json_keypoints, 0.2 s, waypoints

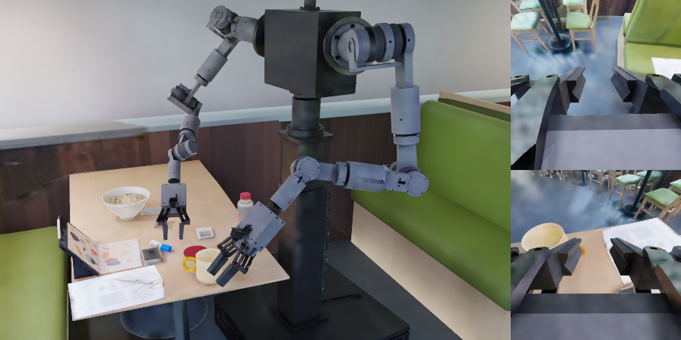R 533 -85 133, 32 73 -60, 92 -39 0, 42. L 601 442 287, 73 -2 -68, -1 -100 2, 39. Base. Camera 1016 1381 934, -46 -82 -34, -87 48 0
{"right": {"points": [495.1, -172.6, 205.9, 504.7, -72.7, 133.3, 561.3, -96.8, 133.6]}, "left": {"points": [513.2, 444.8, 368.4, 600.5, 412.1, 287.2, 601.3, 471.5, 286.0]}, "base": [0.0, 0.0, 0.000]}

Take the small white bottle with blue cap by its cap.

{"right": {"points": [494.3, -174.3, 199.9, 497.4, -79.2, 120.3, 556.7, -99.5, 123.1]}, "left": {"points": [513.2, 444.6, 368.4, 600.5, 411.2, 287.2, 601.4, 472.2, 285.9]}}
